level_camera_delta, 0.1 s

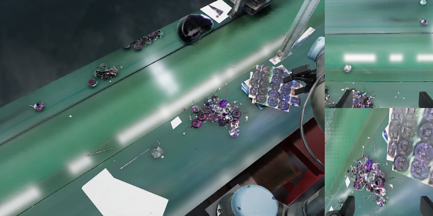R 488 835 583, -65 75 10, 74 66 -13, 87. L -522 580 56, -28 87 41, 83 1 56, 88. Camera 1023, 0 86 51, 100 0 0

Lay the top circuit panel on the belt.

R559527480503515511500
